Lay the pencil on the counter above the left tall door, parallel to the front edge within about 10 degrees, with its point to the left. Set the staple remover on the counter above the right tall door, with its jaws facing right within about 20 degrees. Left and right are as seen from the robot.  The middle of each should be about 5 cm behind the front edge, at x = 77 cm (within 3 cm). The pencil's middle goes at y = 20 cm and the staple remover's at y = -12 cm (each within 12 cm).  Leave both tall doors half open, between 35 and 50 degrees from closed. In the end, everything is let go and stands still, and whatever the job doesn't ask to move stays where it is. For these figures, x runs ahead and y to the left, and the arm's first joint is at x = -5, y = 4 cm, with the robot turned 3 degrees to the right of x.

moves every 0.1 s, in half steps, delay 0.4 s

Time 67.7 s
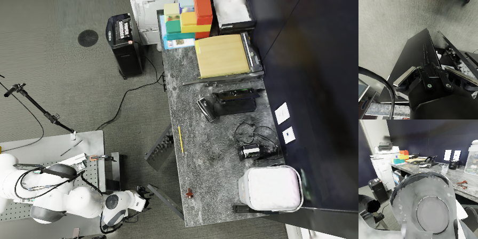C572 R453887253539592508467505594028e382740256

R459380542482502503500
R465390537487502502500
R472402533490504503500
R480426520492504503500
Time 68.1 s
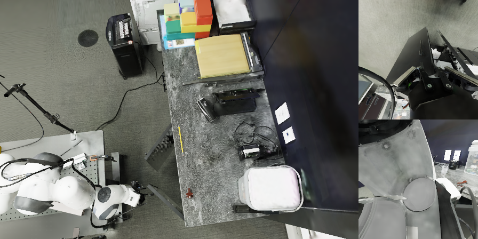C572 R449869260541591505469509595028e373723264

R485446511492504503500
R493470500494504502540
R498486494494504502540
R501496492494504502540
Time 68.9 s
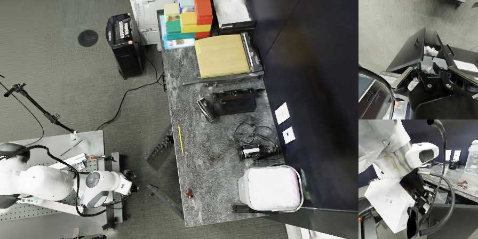C572 R443848270541591501469513594040e356704268

R510496493497500500507
R511496495
R509498496
R508500497
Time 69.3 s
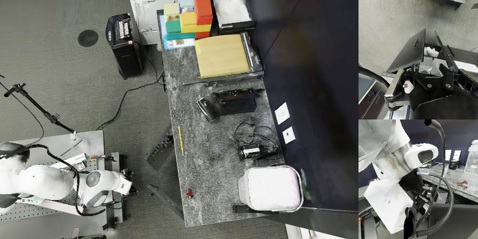C572 R442849270540592500470514594078e355704269

R504502499
hold
hold
hold
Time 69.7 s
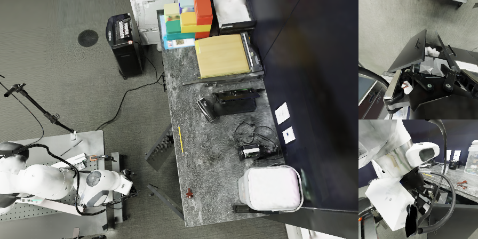C572 R443848269540592498470515594085e355704269

hold
hold
hold
hold
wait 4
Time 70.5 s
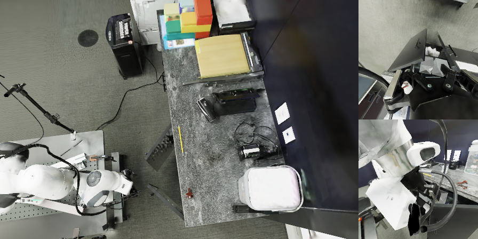C572 R443848269540592498470515594085e355704269

hold
hold
hold
hold
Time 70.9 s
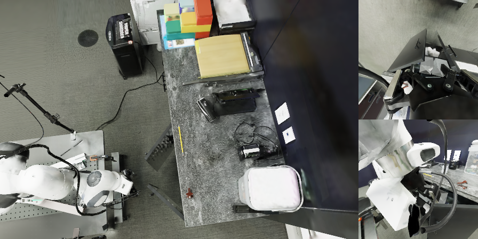C572 R443848269540592498470515594085e355704269

hold
hold
hold
hold
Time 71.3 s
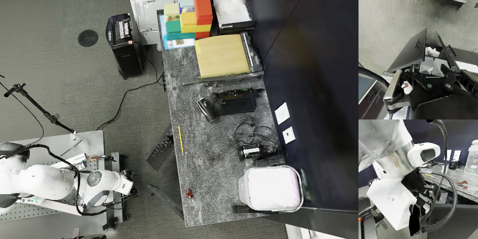C572 R444848269540592498470515594085e355704269

hold
hold
hold
hold
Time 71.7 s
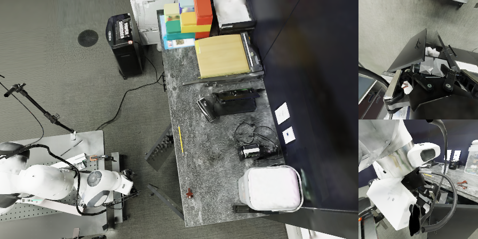C572 R444848269540592498470515594085e355704269

hold
hold
hold
hold
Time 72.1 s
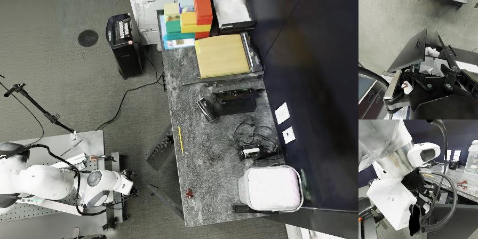C572 R444848269540592498470515594085e355704269

done
